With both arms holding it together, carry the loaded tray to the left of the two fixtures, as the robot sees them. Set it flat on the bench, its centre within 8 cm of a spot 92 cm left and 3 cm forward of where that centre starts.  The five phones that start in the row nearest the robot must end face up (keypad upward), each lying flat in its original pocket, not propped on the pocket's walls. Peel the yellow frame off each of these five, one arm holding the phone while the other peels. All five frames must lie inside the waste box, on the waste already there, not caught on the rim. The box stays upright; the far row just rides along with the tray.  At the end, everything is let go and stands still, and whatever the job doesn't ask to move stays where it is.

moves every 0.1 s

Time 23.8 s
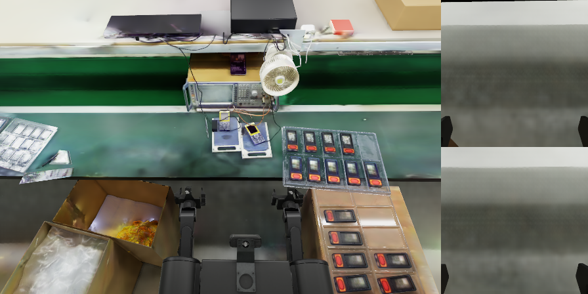C556 R571808393499538592600501500099e581818276 L456805395500535594600502500099e444818279

R488501491 L500495493501501501500
R476503481500500500500 L499489487502501502500
R466504473500500502500 L500484482503502503500
R474505480 L499489485502501503500
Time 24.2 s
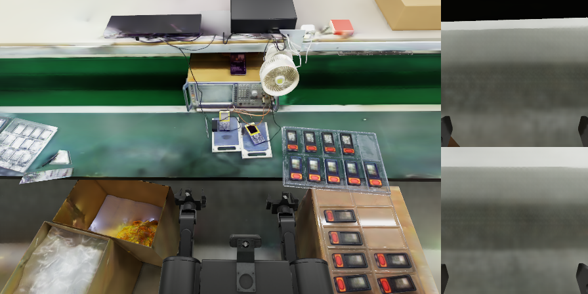C556 R563809387500538592600501500099e575819272 L457802392501533595600503498099e443818276

R477491487505503503500 L497488484502501503500
R477480489509507502500 L499485482503502504500
R468481486508505505500e474501489 L498484480503502504500
R471480487508505505500e483500493 L499483481504502504500
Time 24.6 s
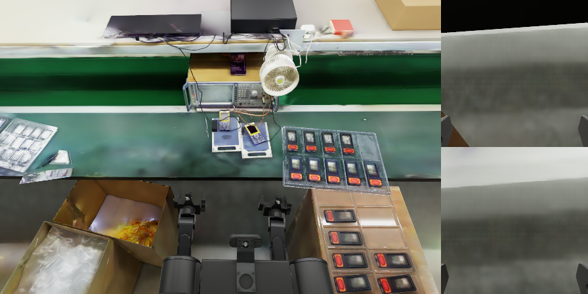C556 R555802384509527596599504490099e565819268 L457797386503530595600506495099e441817271

R476474491510504502500 L500481482504503505500
R475471492511504503500 L501482482504503505500
R475472492509504505500e484500504 L502481485505503506500
R477472492508503505500e494501509 L504483487504503506500
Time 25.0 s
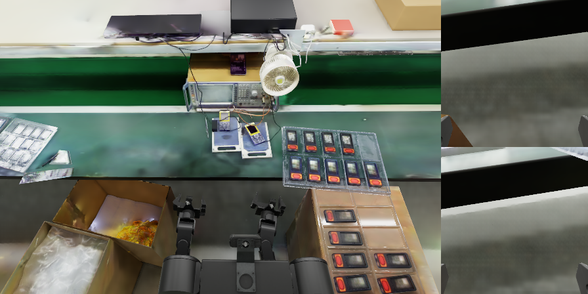C556 R547791381516513598598510483099e559819268 L458792380505526596599512491099e438816267

R478467494510501501500 L504482489504503506500
R487475497507501501500 L504487492503503504500
R488474499507501504500e500502518 L505488493504503505500
R487466500509502504500e502502526 L506488492504504506500
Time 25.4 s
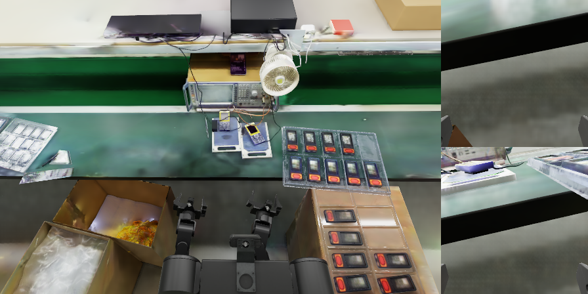C556 R542781379519503598597515481099e557820272 L460787378508522597598518488099e436815267

R482459501511500502500 L507486491504504506500
R491475500507500502500 L504489493503502504500
R495476504504502505500e498500527 L506489495503503504500
R499467510505503508500e498498542 L507488495504504506500
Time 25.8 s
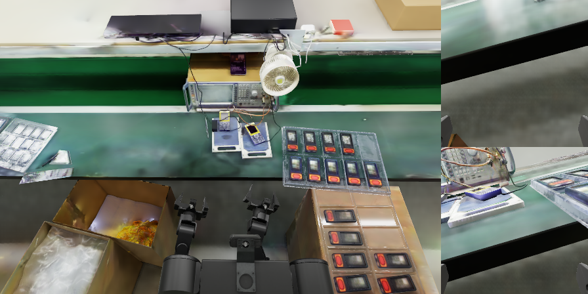C556 R539770380522496597595522479099e555820281 L462783376511519598596523485099e434814267

R495455515510502507500 L507484495505504506500
R499474508505502505500 L505487496504503504500
R501479510502503507500e497494534 L505487497504503505500
R508475516503504508500e501491546 L506486497504503506500
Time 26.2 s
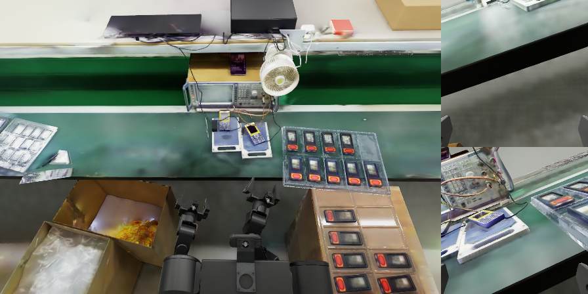C556 R540759384527493596591534477099e553818295 L465781375514517598594529482099e431813267

R505459523507503506500 L508483497505504506500
R505480515502503505500 L506484499505503504500
R506485516501503508500e500488534 L505484499505503504500
R509481520500503509500e505483545 L507483499506503505500
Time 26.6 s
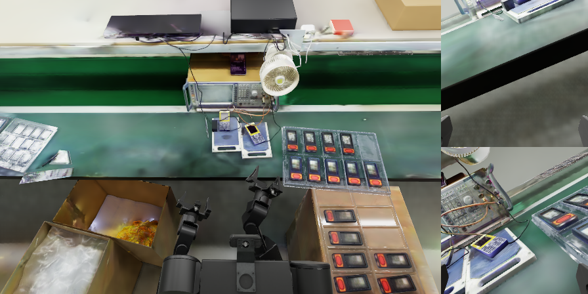C556 R544749390533492594586544474099e552814310 L467777375517514597592534479099e429813269

R503476517503501502500e510485540 L505485499505502504500e494499507
R502492506e512492519 L503490499503501502500e496499505
R505498511498502502500 L504489498504502504500
R505491513500502503500 L504488499504503504500
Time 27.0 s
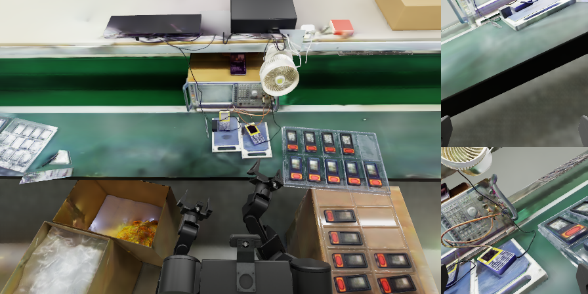C556 R546743394535491593584548474099e555809322 L468775374519513597590537478099e428813270

R510480518502503507500e507480536 L506485499505503504500
R510479522500503510500e507474542 L508484499505503505500
R511470527502504507500 L510483498506504506500
R511483518501504505500 L506485498505503504500
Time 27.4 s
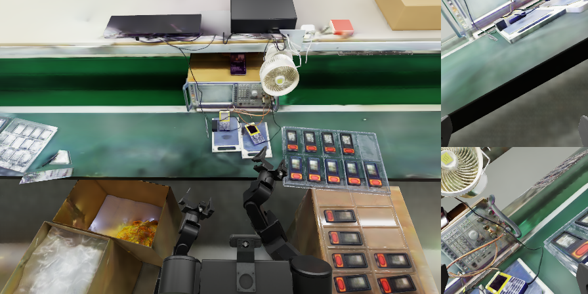C556 R551733401541492591576559471099e557799336 L471772374522510597587543476099e427812273

R510488518499503507500e510478527 L506488498504503504500
R510485522499502510500e509471532 L509486498506504505500
R513467527502504506500 L510485498506504506500
R512482518500504505500 L507488498505503504500
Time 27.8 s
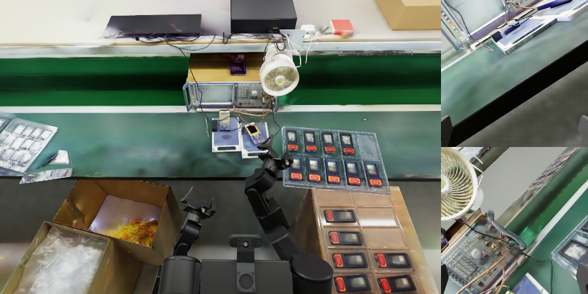C556 R556725408545496589567568469099e559789347 L474769374526507596584548474099e425812276

R511488519499503507500e502479518 L508488499505503504500
R509485523499502510500e500473522 L509489499505503505500
R514471526501504509500 L511485499506504506500
R511481518500503507500 L507488498505503504500
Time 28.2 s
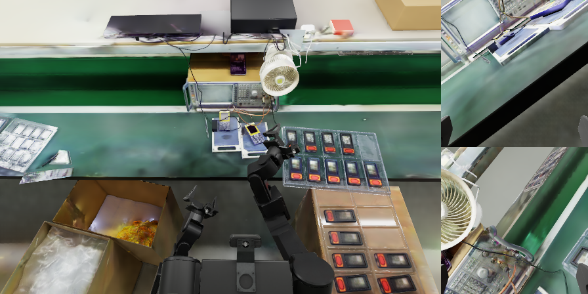C556 R560719415548501588557575468099e559781354 L478767374530505595580553472099e425812279

R510487518499503507500 L508489498505503504500
R511486522499503509500 L510491498505503505500
R513476525499503510500 L513489499506504506500
R507480516500501507500 L508490499505503504500
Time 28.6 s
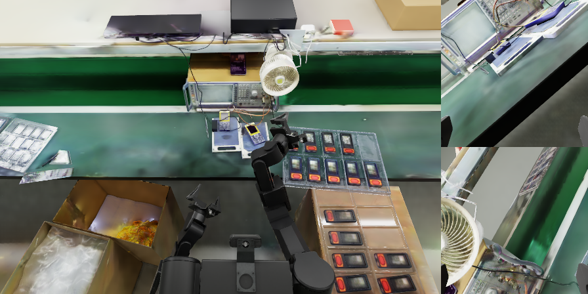C556 R567710423553506585546582466099e559769361 L482765374533502594576559472099e424811282

R508486517499501506500e490481508 L508491499505503504460
R512488521498501508500e490479509 L510492499505503505460
R517482523498501510500 L513491499505504505467
R511481514500501506500 L509492499504503504487
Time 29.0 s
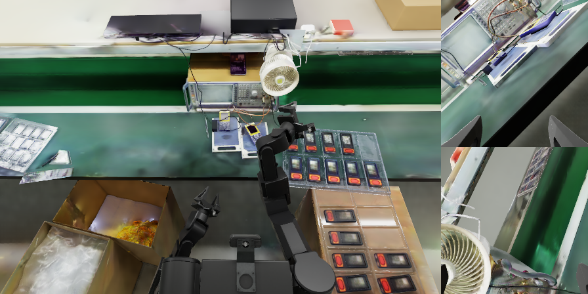C556 R573703429554511583537586465099e558760365 L486764374537500593571564471051e424811285

R514487513498500505500 L509493499504503504500
R520491517496499505500 L511494499505503505500
R529485518496500505500 L514493500506504505500
R525485511498501503500 L509495500504503504500e494496511
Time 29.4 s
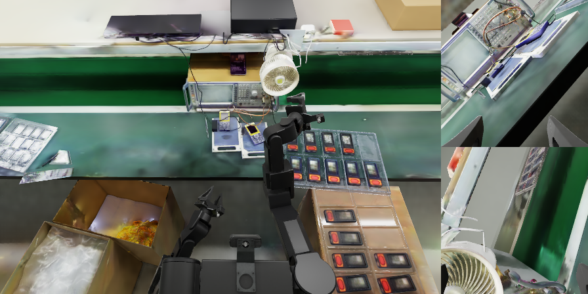C556 R580697434553516583532587463099e561752367 L490762373542497591567569471050e424811288

R527491509497500502460e512487504 L509496501503503504500e494496512
R529494510496497501460e517489503 L511498502504503505500
R542494508495499501460 L514498503505503505500
R534490503498501500465 L510500503502503504500
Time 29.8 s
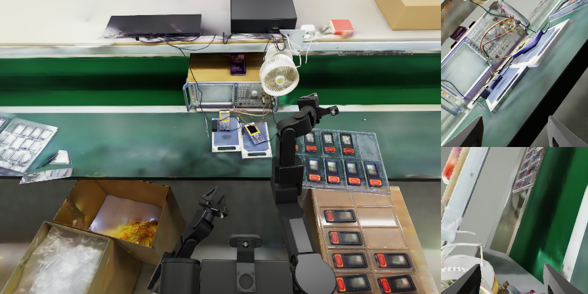C556 R591694437550520584532586460041e568747368 L494761373546496589561574472050e424810292

R531493501497499499481 L510500503502503504500
R530499502494495497495 L513498503504503504500
R546497499494497495500 L515501503504503505500
R536496497497499497500 L511501503503502503500
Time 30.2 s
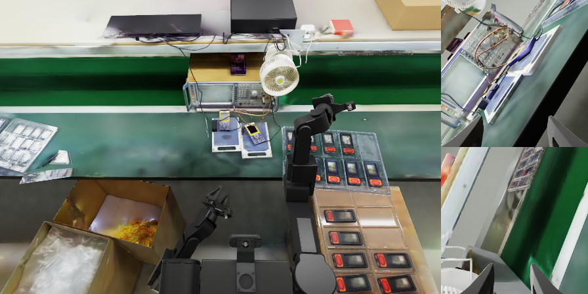C556 R603693437546524585538582457028e580745367 L499761373550495587556579473050e424810296

R529497496497497497500 L512500503503503503500
R527501497495492495500 L515500503503503504500e500497514
R544501492495495493500 L517500504504503504500
R535501491498498496500 L512501503503503503500
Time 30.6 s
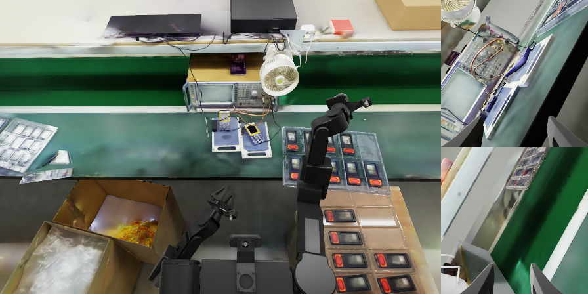C556 R615691436541526588548576456028e592745364 L504762373554494584551582474050e424809300

R529507492497497496500 L511503503502503503500
R527510494494492494500 L515501504504503505500
R542510489493494492500 L518501504504504505500
R533506490497498496500 L512500503502503502500
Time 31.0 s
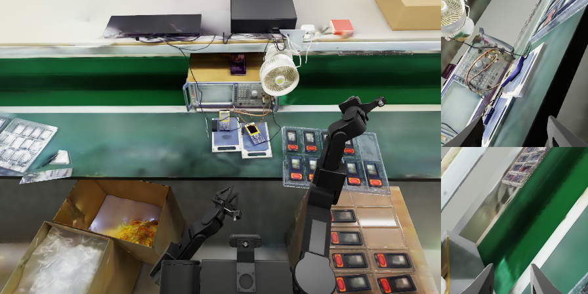C556 R626693433535529589559567455028e604746358 L509762374558493581545586475050e425809303

R527508489497497497500 L512502503503502503500
R524512491494491494500 L516502503504503505500
R540515485493494492500 L521503504503504505500
R544516480493495494500 L519501505504504504500
